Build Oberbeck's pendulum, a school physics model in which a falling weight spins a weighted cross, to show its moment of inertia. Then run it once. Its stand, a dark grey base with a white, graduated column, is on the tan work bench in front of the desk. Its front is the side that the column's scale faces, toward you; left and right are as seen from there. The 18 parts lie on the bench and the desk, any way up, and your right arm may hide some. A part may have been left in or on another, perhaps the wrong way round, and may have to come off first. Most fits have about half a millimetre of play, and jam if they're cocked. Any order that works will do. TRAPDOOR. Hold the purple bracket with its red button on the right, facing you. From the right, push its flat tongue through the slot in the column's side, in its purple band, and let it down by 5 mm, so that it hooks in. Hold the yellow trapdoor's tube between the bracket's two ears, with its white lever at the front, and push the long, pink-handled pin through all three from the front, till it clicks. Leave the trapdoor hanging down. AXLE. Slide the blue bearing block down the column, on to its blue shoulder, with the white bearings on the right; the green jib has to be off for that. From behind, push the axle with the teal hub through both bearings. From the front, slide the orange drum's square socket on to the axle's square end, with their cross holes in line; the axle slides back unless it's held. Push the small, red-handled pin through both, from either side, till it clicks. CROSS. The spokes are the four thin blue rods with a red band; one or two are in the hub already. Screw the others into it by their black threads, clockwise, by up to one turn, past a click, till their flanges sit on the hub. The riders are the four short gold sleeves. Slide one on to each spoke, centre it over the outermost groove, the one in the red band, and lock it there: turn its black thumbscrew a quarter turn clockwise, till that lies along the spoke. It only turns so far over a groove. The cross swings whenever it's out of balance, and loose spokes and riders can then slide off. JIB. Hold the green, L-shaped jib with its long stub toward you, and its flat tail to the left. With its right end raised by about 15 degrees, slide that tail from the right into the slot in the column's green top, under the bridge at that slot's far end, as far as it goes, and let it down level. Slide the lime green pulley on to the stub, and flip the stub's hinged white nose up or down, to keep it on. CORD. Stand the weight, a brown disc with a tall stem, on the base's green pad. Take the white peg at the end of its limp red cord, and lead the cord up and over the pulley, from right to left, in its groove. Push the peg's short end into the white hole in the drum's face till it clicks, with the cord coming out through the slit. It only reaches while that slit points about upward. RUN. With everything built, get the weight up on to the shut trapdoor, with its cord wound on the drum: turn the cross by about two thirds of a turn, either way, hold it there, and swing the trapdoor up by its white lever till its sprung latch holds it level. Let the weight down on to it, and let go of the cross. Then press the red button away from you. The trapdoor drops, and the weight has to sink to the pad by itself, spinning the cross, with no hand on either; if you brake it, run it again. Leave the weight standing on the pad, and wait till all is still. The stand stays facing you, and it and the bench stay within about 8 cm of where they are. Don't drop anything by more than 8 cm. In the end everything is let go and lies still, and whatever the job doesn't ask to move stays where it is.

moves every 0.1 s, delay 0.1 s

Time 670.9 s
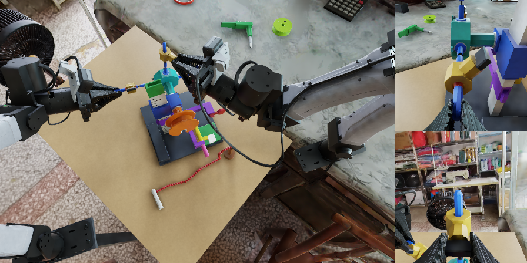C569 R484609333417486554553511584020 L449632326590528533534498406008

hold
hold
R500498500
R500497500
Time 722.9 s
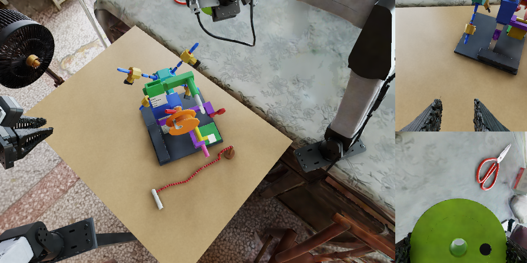C569 R503623392466574558475433570065 L418617297558560555570498429029

R474451479521493503500
R478452481520495503500
R481452481520496503500
R481451479520496504500
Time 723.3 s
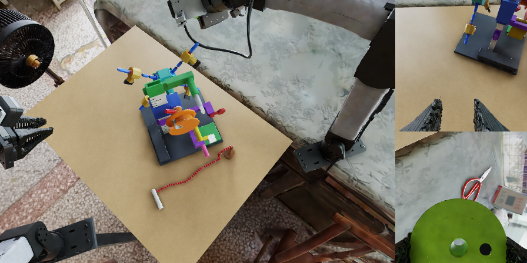C569 R493616382460566563468425558065 L418617297558560555570498429029

R482451478519496505500
R485450476519496506500
R486450476519497506500
R488450475518497507500
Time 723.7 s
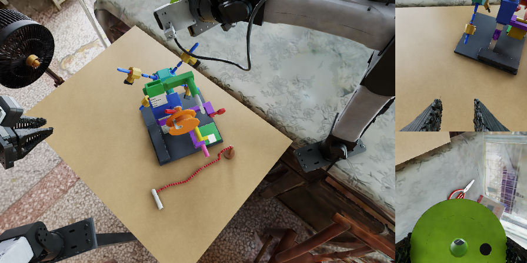C569 R486608371454558567464419546065 L418617297558560555570498429029

R489449474518498508500
R491450473517498508500
R492450472517499509500
R494450472516499510500
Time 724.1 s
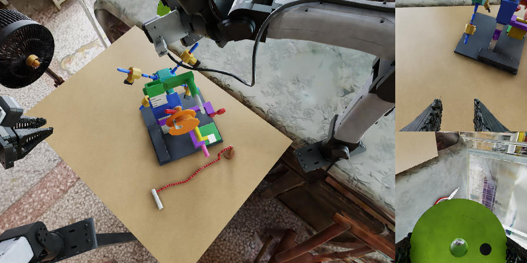C569 R480601359448549570463413534065 L418617297558560555570498429029

R497451471516499510500
R499451471515500511500
R501451470515500512500
R503451469514500512500
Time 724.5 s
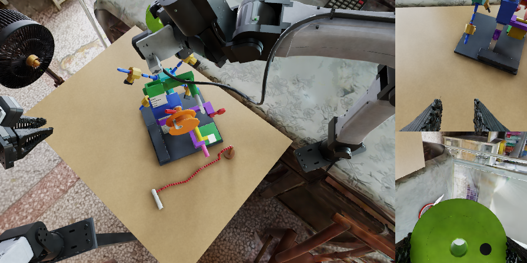C569 R476594347442540571465409522065 L418617297558560555570498429029

R505452470513501512500
R507452469512501513500
R509454469511501514500
R511456469510501514500
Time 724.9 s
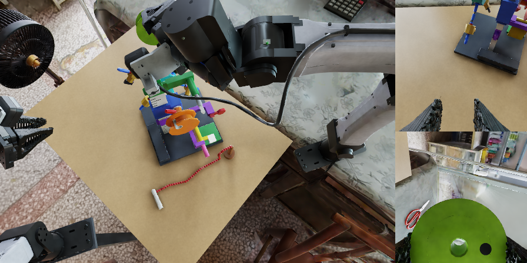C569 R475587333436530570469406512065 L418617297558560555570498429029

R514457469509502515500
R516457468509502516500
R518459469508502516500
R521461469506502516500
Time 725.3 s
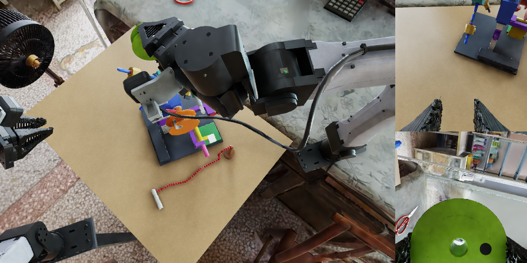C569 R476581319430520569475403503065 L418617297558560555570498429029

R524463470505503517500
R525465470503503517500
R528471471502503517500
R530475472500503517500
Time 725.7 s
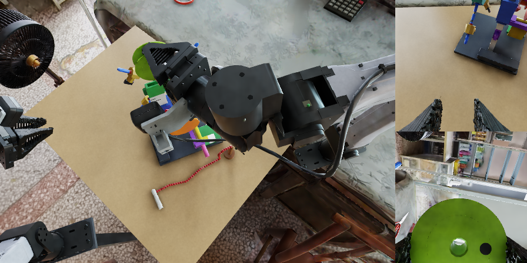C569 R480577305426511566484401498065 L418617297558560555570498429029

R531479474499503517500
R532487476497502517500
R532495480496502517500
R533501482495502516500
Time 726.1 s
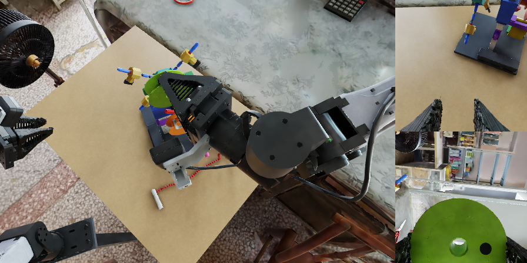C569 R486579294423504563492400497065 L418617297558560555570498429029

R528507488494501515500
R525512493493500514500
R523517497493499513500
R521520503494500511500
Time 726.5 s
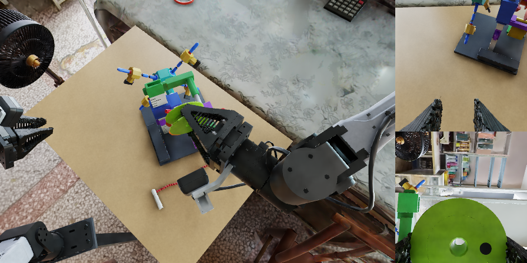C569 R494590287420500560498400498065 L418617297558560555570498429029

R518521508495501509500
R516521513495502508500
R513509512495502508500
R513507512495502508500
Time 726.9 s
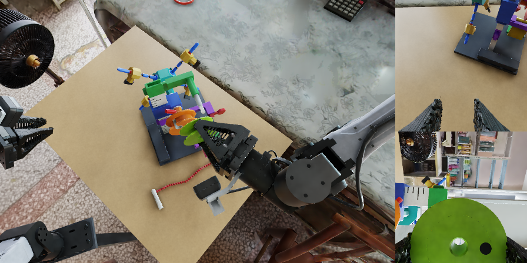C569 R497603288419501559497400497065 L418617297558560555570498429029

R512505513495502508500
R512508513496502507500
R510506512496502506500
R507501511496502507500
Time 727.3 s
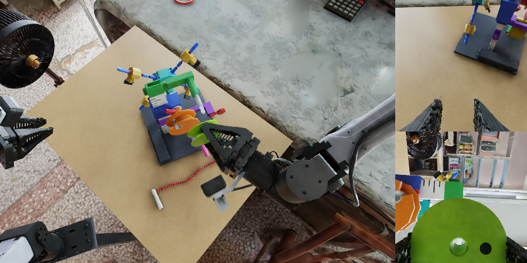C569 R500609290419501559497400497065 L418617297558560555570498429029

R505497512496502506500
R503496513496502506500
R502495514497502505500
R501495515497502505500
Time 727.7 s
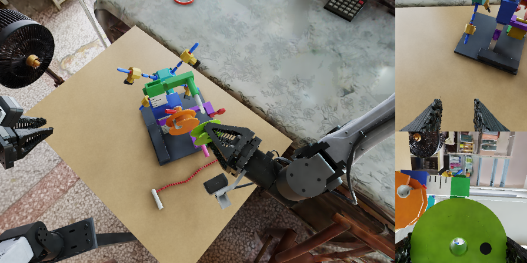C569 R501611292420501560496400497065 L418617297558560555570498429029

R500495514497501505500
R500495513497501505500
R500494510497500506500
R501492507496500506500
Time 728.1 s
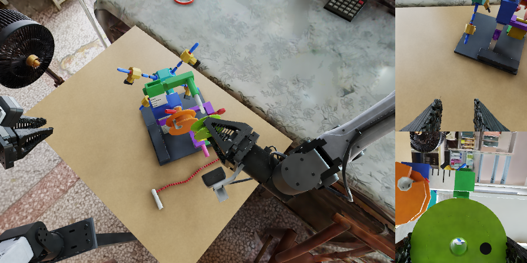C569 R501613295421501562495400496065 L418617297558560555570498429029

R500491505496499506500
R500491504497499506500
R500490504497500506500
R501490505497500506500
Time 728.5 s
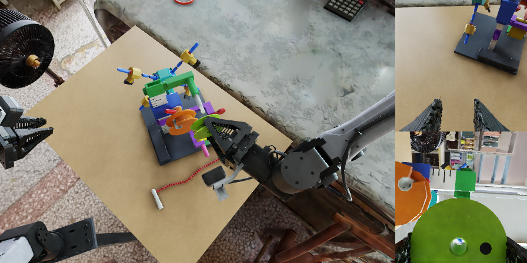C569 R501613295421501561497400497065 L418617297558560555570498429029

R501492504497500505500
R501494503498500503500
R501496501
hold
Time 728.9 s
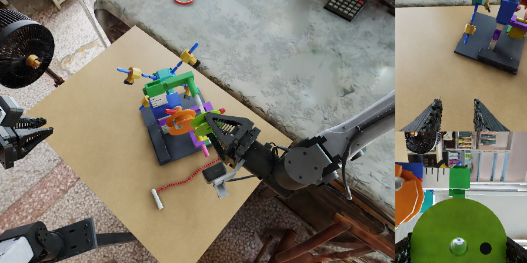C569 R501611296421499561500400499065 L418617297558560555570498429029

hold
hold
hold
R499501502
R499501504
